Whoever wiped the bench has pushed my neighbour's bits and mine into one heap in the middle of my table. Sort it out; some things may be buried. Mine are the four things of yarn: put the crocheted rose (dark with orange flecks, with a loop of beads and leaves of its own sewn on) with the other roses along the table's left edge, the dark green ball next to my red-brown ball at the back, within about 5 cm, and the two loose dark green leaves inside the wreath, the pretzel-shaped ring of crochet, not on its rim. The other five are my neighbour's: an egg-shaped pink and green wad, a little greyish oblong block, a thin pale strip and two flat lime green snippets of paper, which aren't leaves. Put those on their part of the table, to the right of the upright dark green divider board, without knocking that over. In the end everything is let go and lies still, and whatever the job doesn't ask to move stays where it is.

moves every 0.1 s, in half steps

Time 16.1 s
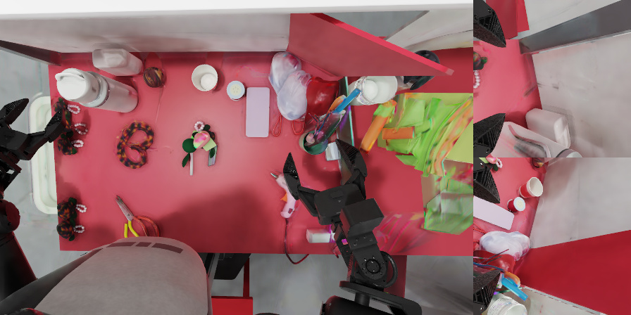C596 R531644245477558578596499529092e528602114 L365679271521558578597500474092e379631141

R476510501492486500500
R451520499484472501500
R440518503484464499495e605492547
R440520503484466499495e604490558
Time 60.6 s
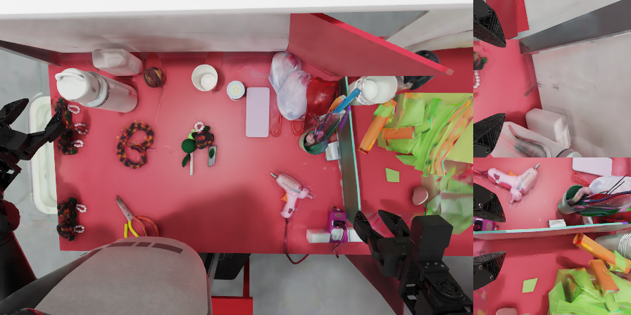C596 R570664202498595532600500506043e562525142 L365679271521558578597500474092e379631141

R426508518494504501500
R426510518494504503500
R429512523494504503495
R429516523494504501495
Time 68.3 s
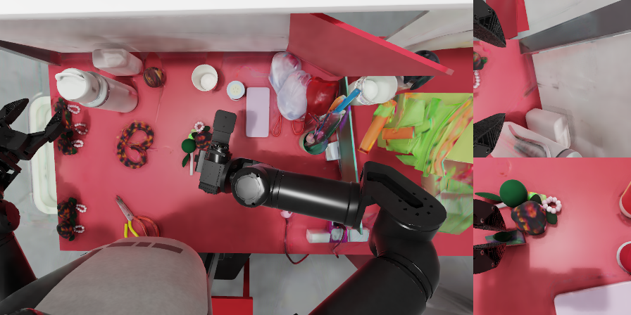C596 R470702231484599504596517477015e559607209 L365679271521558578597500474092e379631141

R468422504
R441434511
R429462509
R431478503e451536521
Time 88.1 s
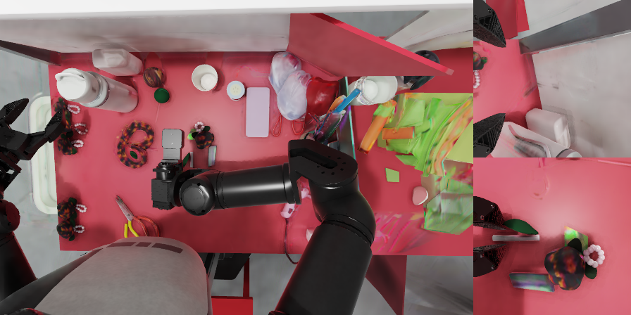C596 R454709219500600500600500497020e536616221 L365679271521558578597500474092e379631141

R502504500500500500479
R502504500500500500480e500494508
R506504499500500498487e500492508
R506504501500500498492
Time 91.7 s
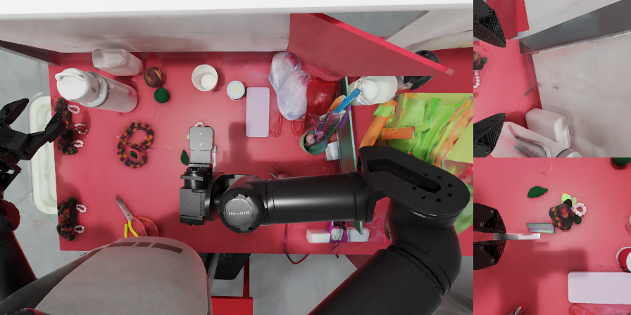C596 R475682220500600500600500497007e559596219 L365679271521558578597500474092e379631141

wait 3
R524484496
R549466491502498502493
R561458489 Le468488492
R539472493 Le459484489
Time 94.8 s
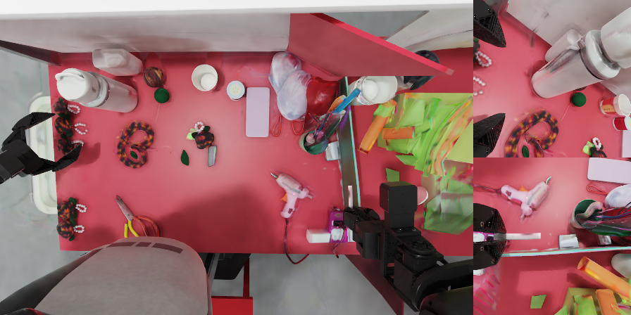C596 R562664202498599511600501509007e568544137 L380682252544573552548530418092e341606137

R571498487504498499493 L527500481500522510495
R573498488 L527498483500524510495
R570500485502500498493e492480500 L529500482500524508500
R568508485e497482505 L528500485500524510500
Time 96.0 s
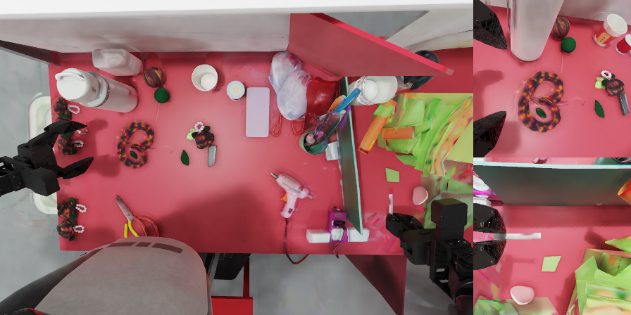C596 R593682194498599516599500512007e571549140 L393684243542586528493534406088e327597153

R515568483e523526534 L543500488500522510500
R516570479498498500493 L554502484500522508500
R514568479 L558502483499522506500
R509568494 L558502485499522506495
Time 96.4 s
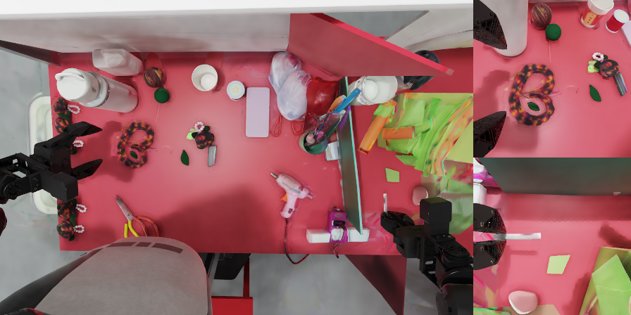C596 R596696191497599515599501513007e575555147 L401685241538590522476533409087e326600162

R503572504 L559502487499522506495
R500568508 L557502489499520506500
R500544502 L566504494498524509500
R502524500 L579504495498528511500
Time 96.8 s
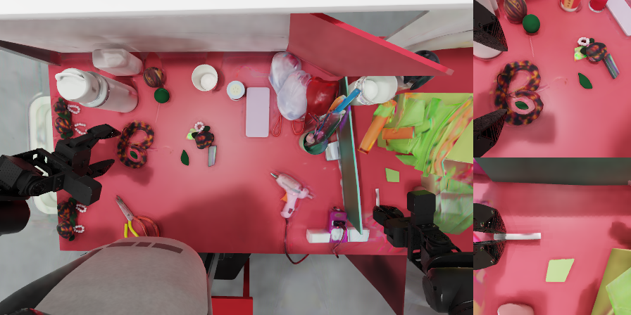C596 R596706192497599515599501513007e578562154 L409685239533593516461529413083e330607168

R502510502502500500516 L584506501500528508500
R500502502502500500516 L584508501498528509500
R502500500500500498513e502496510 L580508503498528511500
R502500500500500498506e502496510 L582508503500530510500
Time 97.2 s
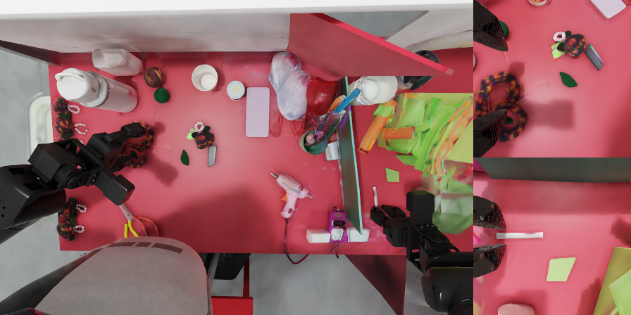C596 R597708192498599515599500513021e579563155 L424687240526596510442524422083e342622178

L582510501498530511495
L580510501498528511495
R500470498 L574508502498526509494
R501440494 L567508500498524509500
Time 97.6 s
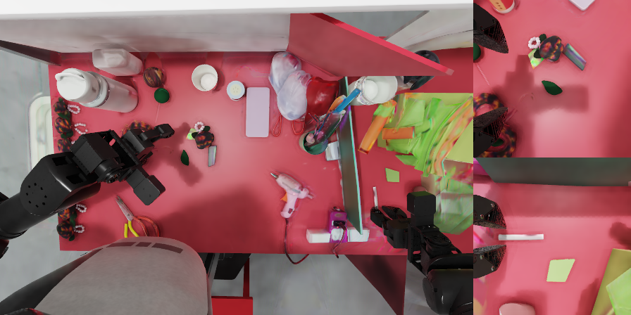C596 R596704191498599515599500513023e578560153 L440688241517598504424516436078e357630191

R504442499 L549508501499518506500
R504440509 L546508497499518504500e531500547
R505432513 L544510498497520507500e532496553
R509426517 L549510499498520509500
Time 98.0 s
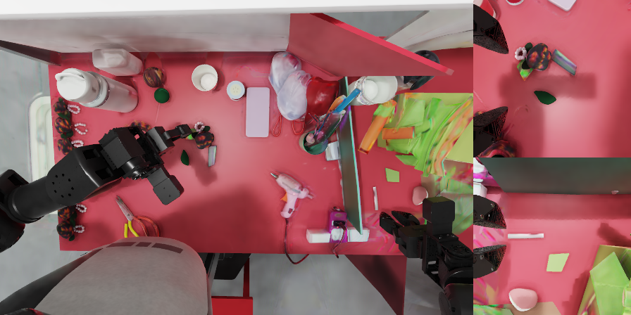C596 R597691192498599515599501513023e574552146 L449689242511599503416511447077e366631200

R507426517e486450488 L551510499498520509500
R505426517e484448493 L550510497497520507500
R507432515 L544510498497518507500e536486550
R506456511 L530510496496512503500e518482543
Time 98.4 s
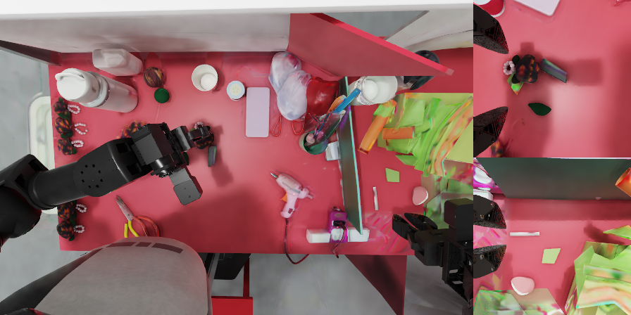C596 R598678195498599515599500513023e571544143 L459690243505600501410505457077e376631208

R504464511 L520508498498510502500
R501464506 L518510497496508503500
R504464509 L521510494496508503500
R501472508 L515508495498506500500e506480533
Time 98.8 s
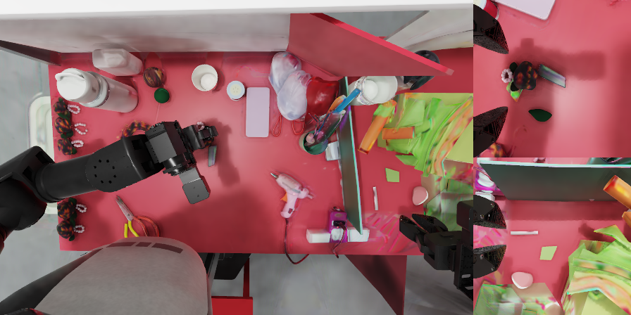C596 R598671196498599515599500513023e569541142 L463690243502600501407502462077e380629213

R501478508 L513508493498506500500e499476537
R501482506 L504508497498506502500
R501486504 L505510495
R500488502 L505508493
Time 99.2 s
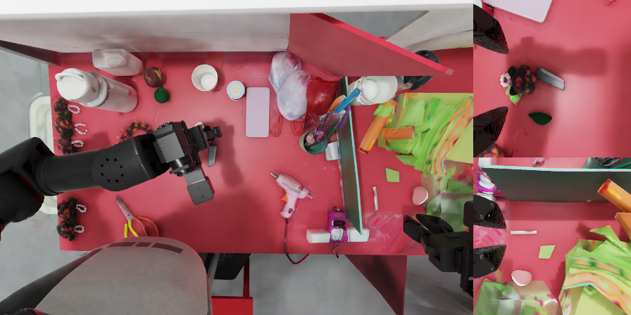C596 R598668197498599516599500513023e568539141 L464690244501600502406501465077e381626218

R500488502 L505508493496502499500e497482525
R501488504 L505508493496504501500e498476531
R501490504 L500508500
R500492502 L501510494
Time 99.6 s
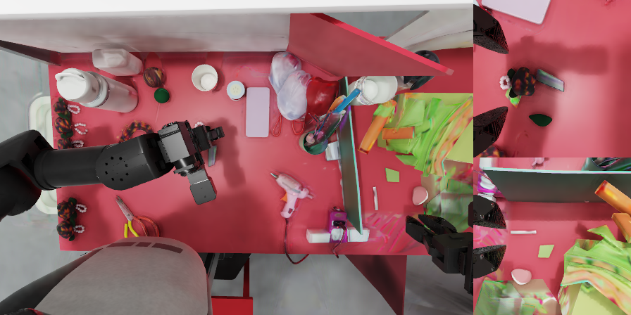C596 R599666198498599516599500513023e568538141 L466690244499600501406500467077e382623222

R500496500 L500508492
L499508494e492490512
L497508494e492490512
L495508495
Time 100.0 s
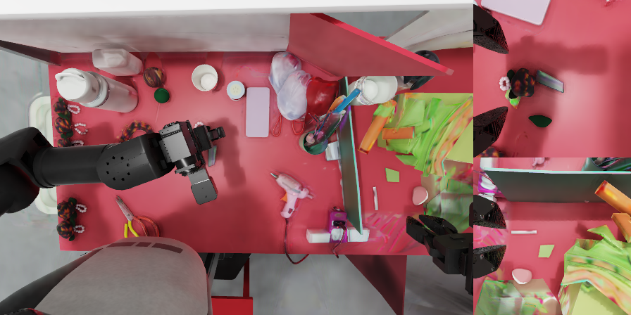C596 R599665197498599515599500513023e568538141 L466690244500600501406500467077e383622223

L497508493
L499506492
L497504496
hold
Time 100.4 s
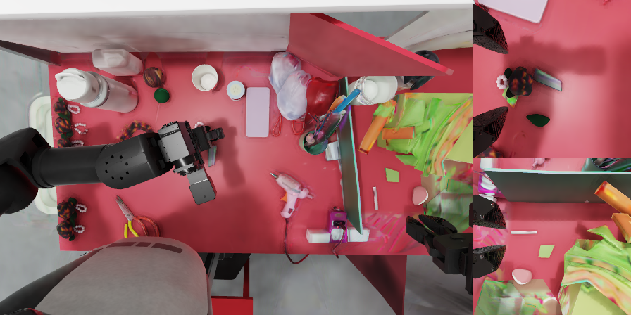C596 R599665197498599515599500513023e568538141 L466691243500600500406500467077e382622223

hold
hold
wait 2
R472504505
R447508508
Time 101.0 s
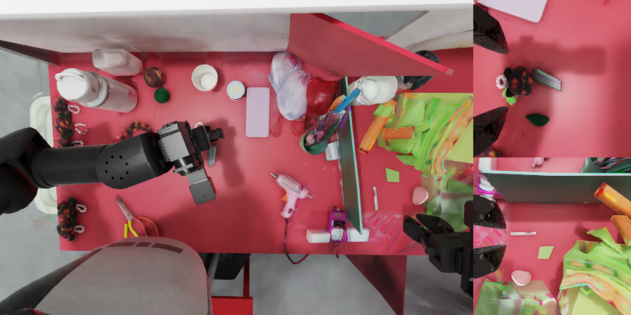C596 R595666198498599515599500513023e567537141 L466691243500600500406500467077e382622224

R427502510
R428496507 Le498482521
R434494508 Le499478525
R434494508 L497498505
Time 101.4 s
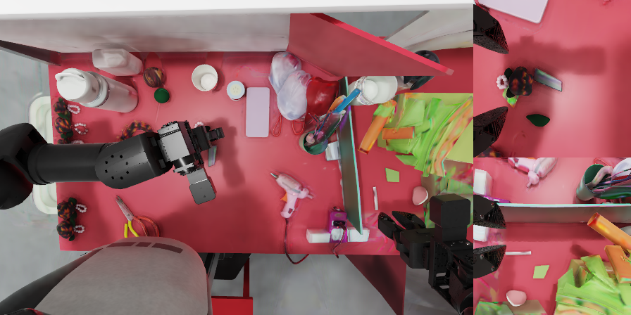C596 R581666200498599515599500513023e566536139 L466691243500600500406500467077e381620226

R430492509
R435492510e497486505
R494494499e495482507 Le500480520
R546496485 Le499476525
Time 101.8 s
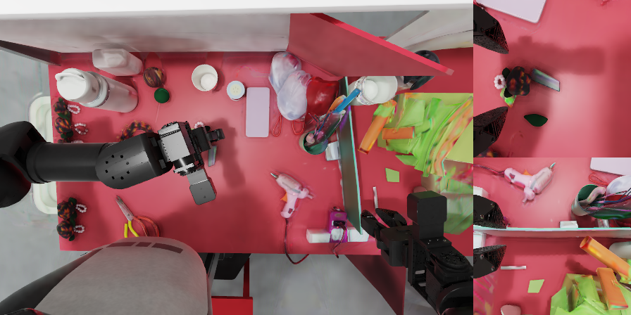C596 R574664201497599516599501514023e566535140 L466691242501600499406500466077e381619227

R575508478 L497498507
R571522478 L500500500
R559528481
R543540480 L471498497
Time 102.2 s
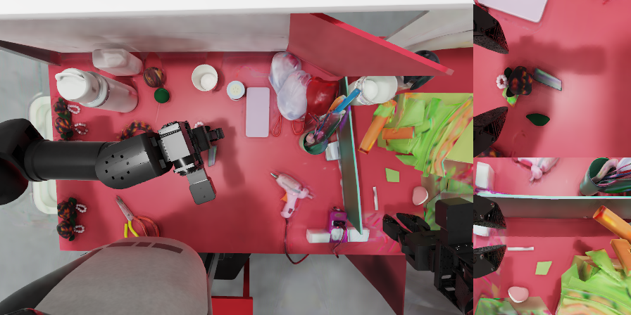C596 R588668198498599516599500514023e567537141 L465691243500600500406500467077e380617228

R533554482 L442494495e438474508
R527558479 L428494495e428472505
R523562479 L428492497502502500500
R519566480e524532530 L428492493
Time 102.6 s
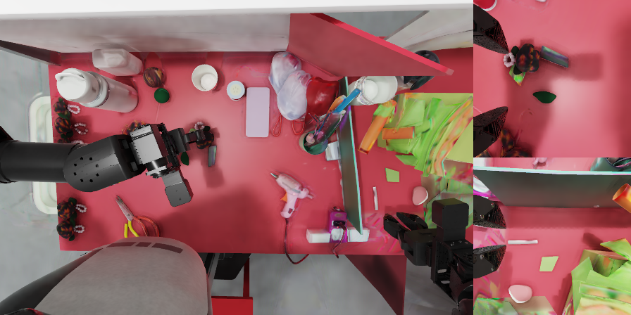C596 R592678195498599516599500514023e571542144 L453690242501600500406501467077e369613228

R517564481e524530532 L430492495
R516564477 L432492495500500498500
R516568479 L430492495
R513566483 L430492495
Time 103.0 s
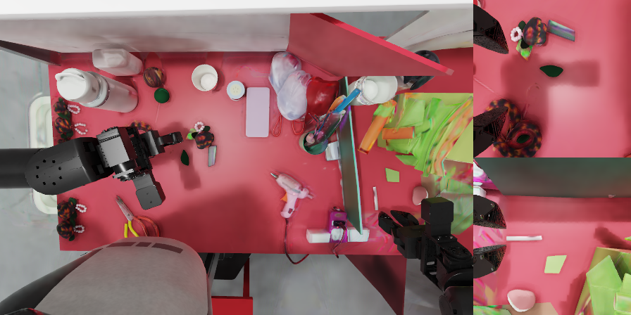C596 R596693192498599516599500514023e576551151 L437689240501600500405501468077e353608223

R508566490 L430490497502498498500
R504568499 L428490495
R501566504 L430490495
R502542500 L432490495
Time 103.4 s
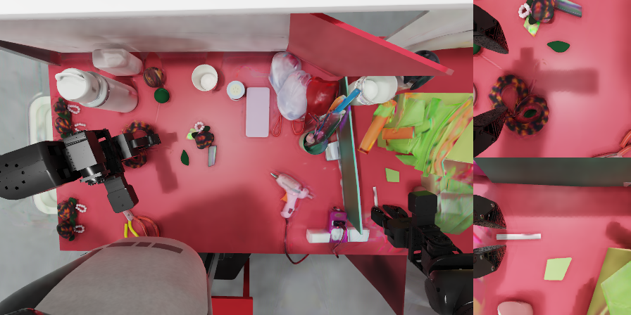C596 R596706193498599516599500513023e579559158 L423687239502600501405502468077e341602216

R503520495e506510523 L430490497
R504508497 L430490497500498498500
R502504498498500500516 L430490497501498496500
R504500499500500500516 L428490497
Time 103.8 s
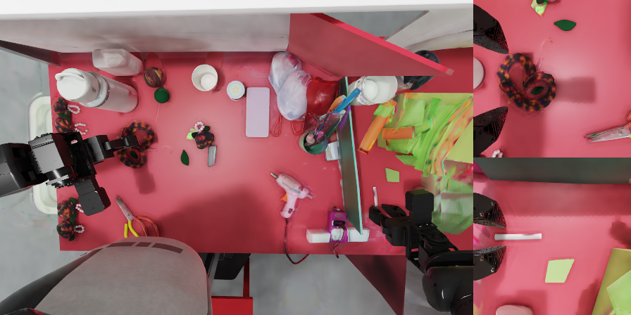C596 R596707192498599515599500513026e580561161 L411686238504600501405504468077e331595209

R502500500500500500512 L446492496
R502500498500500500505 L507498503502498498500
R501500496 L558504505
R501500496 L576508502
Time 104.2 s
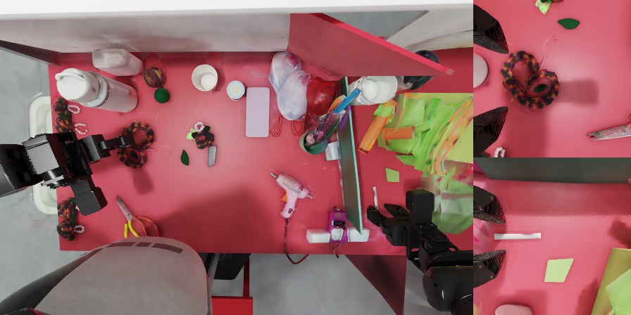C596 R596707193498599515599500513038e580561161 L411685239505600503406505467077e331594208

L575510500497500496500
L575510500e548550530
L573510500e550550525
R502474498 L576508502499500496500
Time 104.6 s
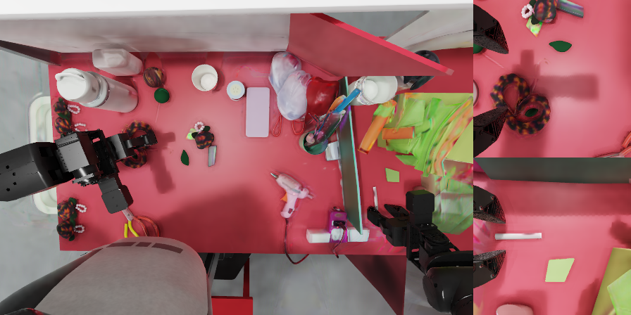C596 R596707192498599515599500513039e580561161 L423687240505600502406506467077e339603214

R501448496 L578508504
R504440499 L574508502
R502436510 L573510498
R503430514 L571510501
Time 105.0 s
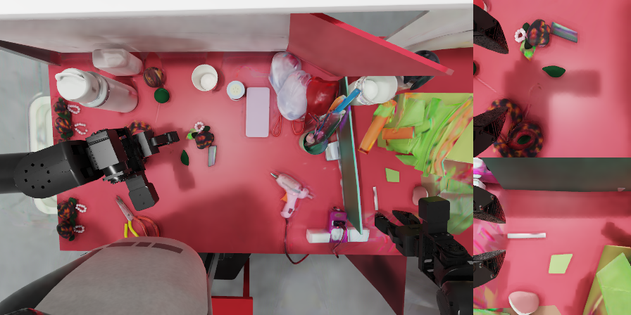C596 R597695191497599515599501513039e577551153 L440688241506600503406507467077e352610220

R504426520 L573510500499500496500
R504426520e483448485 L573510500
R504426522e482448491 L571510501
R505432515 L567508500
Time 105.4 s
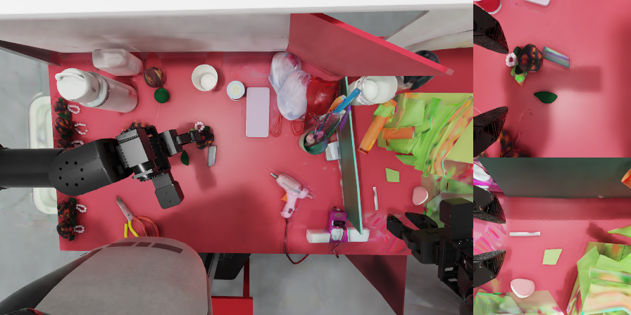C596 R598680194497599515599501513039e573542149 L453690242508600503406508467077e364615224

R502456512 L545506500
R502464510 L530504498
R500466508 L522506500
R502466510 L524504499
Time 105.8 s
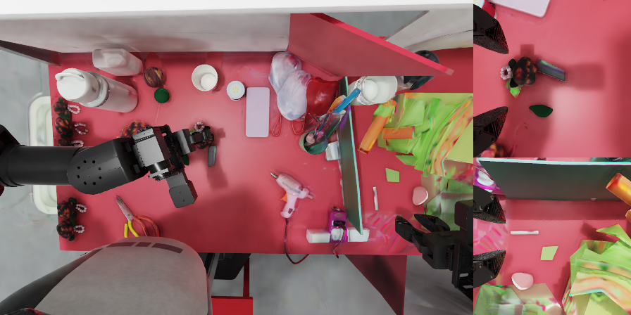C596 R598672196498599515599500513039e571537147 L460691242508600503406508467077e370616226

R500472510 L518504501
R500478508 L516502499
R501482506 L512502500
R499486504 L510502498
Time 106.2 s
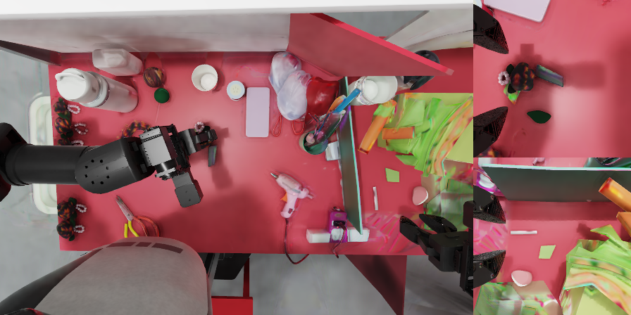C596 R599668197498599515599500513039e569535147 L462691242508600503406508467077e373617226

R499488504 L508502499
R498488502 L508502499
R498488502 L508502500e506490511
R498488502 L508502500e507490513
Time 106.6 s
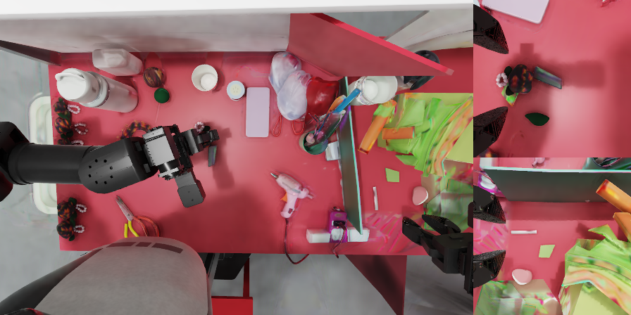C596 R599666197498599515599500513039e569534146 L464691242508600502406508467077e374617227

R499492504 L507500503
R500496502 L504500499
hold
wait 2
R472502505
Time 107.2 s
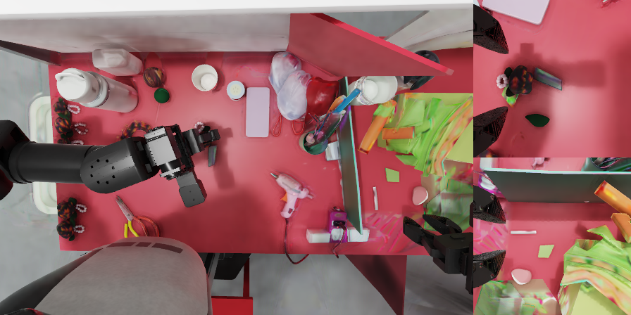C596 R598665198498599515599500513039e568533146 L464691242508600502406508467077e375616228

R445506508
R423504512
R425498510
R433494511
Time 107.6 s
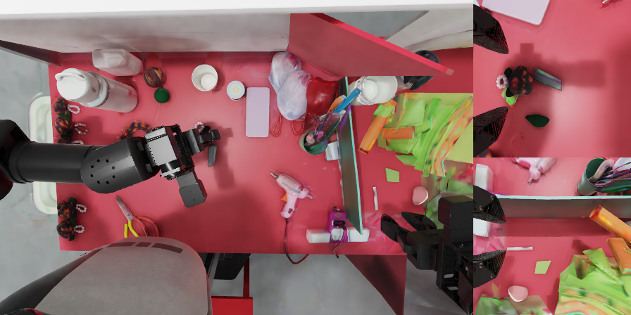C596 R585666199498599515599500513039e567531145 L464691242508600502406508467077e375616228

R431492511
R427492514
R431494513e495486507
R490494502e496486509
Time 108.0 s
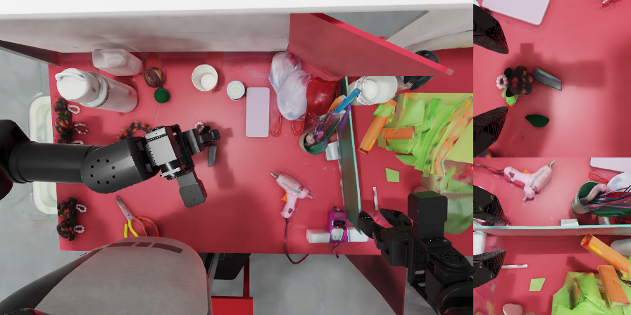C596 R573664201497599516599501513039e566530144 L464691242508600502406508467077e375616228

R546496487
R576510482 Le498490509
R569524479 Le498490509
R554528482
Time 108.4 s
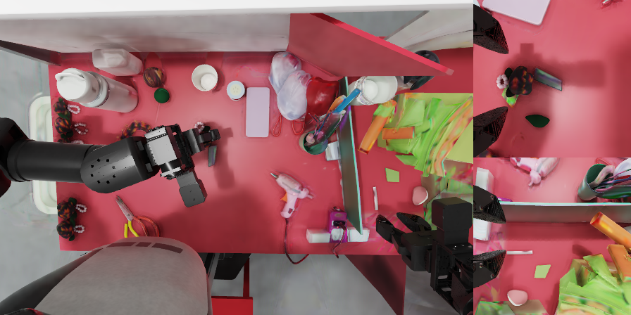C596 R584666198498599516599500514039e566530145 L464691243508600502406508467077e375615229

R542540484 L471498497
R532554486 L442494493
R525558483 L428494495498500500500
R521562482 L428494495
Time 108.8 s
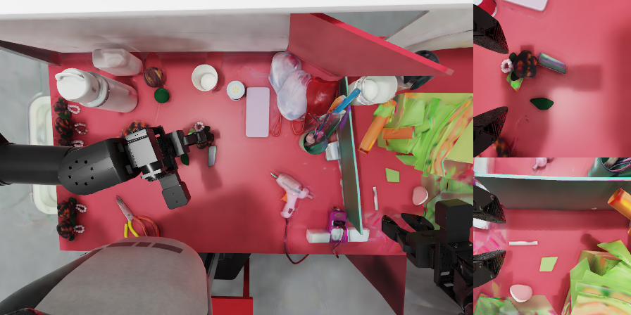C596 R592677195498599516599500513039e571537149 L454690241508600502406508468077e365613227

R517566483 L426492498496498501500
R513566483e525538534 L428492497
R514564485e525540536 L431490499
R513568481 L426492496498500500500
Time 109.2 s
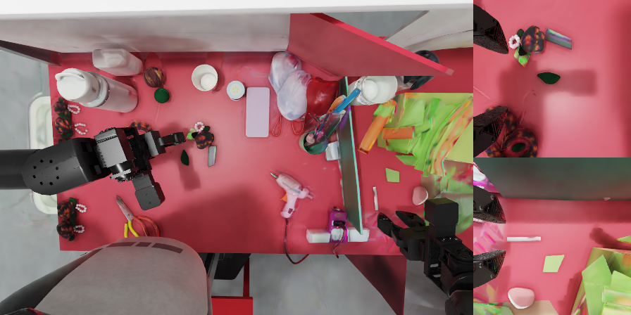C596 R595690192498599516599500513039e576546155 L440689240508600500406507468077e352608222

R513566483 L428492497
R506566497 L429490499498498500500
R501570504 L426490498
R498566509 L429490499496498501500
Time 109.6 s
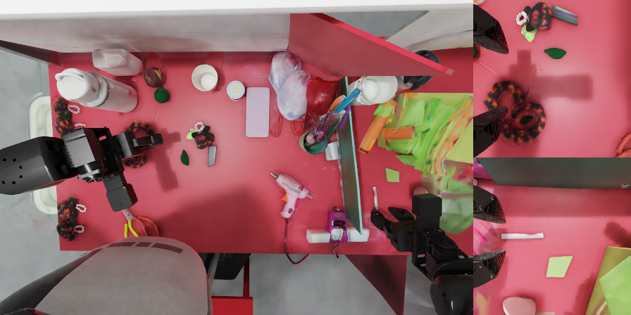C596 R596703192498599516599500513039e580556161 L426687239507600498406506468077e340601216

R499540504 L428490497
R500518500 L427490500e451468456
R500508502 L429492499498498500500e455470456
R500506502500500500516 L436494498492498501500
